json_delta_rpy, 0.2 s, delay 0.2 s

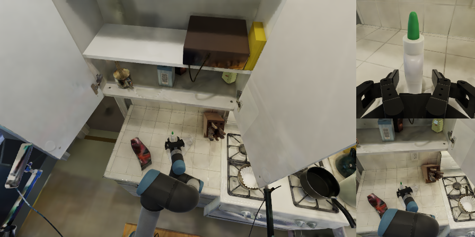R 691 71 53, 85 27 -45, 31 -95 0, 56. Camera 155 -43 1186, 53 8 -84, 15 -99 0

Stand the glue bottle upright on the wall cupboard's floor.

{"arm": {"rotation": {"roll": -0.1, "pitch": 0.1, "yaw": -0.1}, "grip": 0.19}}
